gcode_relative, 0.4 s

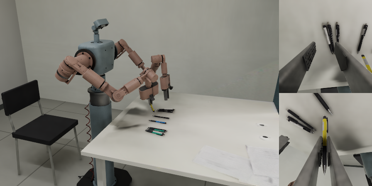R 398 69 104, -5 45 -89, -71 -65 -28, 8. L 487 226 100, 14 -8 -99, -1 -100 8, 42. Camera 944 -1676 852, -32 88 -34, 94 34 0

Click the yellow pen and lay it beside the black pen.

T1 G91 G1 X30.1 Y-23.3 Z-26.0 A-19.0 B-19.1 C19.1 S0.0
T2 G91 G1 X0.0 Y0.0 Z0.0 A0.0 B0.0 C0.0 S41.7
